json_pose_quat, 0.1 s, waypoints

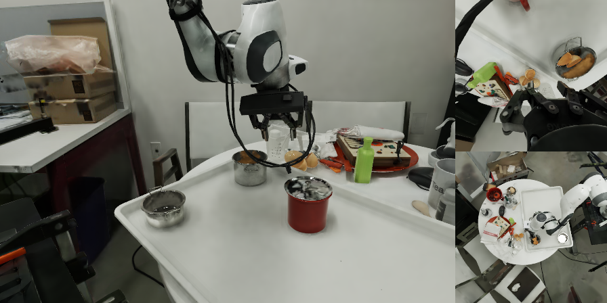R 742 115 121, 32 12 -94, -52 85 -7, 63. Camera 158 -363 403, 59 70 -39, 75 -66 -6
{"arm": {"position": [0.742, 0.115, 0.121], "rotation": [0.173, -0.275, 0.946, 0.011], "gripper": 0.063}}

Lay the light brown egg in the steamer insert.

{"arm": {"position": [0.775, 0.108, 0.113], "rotation": [0.216, -0.412, 0.885, 0.013], "gripper": 0.062}}
